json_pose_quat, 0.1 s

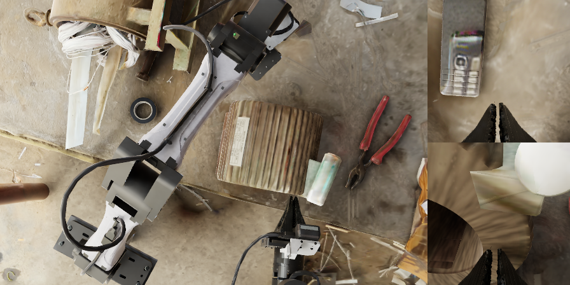R 286 -73 110, 91 35 -24, 35 -94 -2, 8. L 525 127 78, 29 -14 -95, -33 -94 4, 6. Camera 285 122 967, 4 0 -100, 47 -88 2
{"right": {"position": [0.286, -0.073, 0.110], "rotation": [0.118, -0.776, -0.134, -0.604], "gripper": 0.008}, "left": {"position": [0.525, 0.127, 0.078], "rotation": [0.045, 0.973, -0.161, 0.158], "gripper": 0.006}}

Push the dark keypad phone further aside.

{"left": {"position": [0.530, 0.123, 0.047], "rotation": [0.027, 0.977, -0.151, 0.150], "gripper": 0.005}}
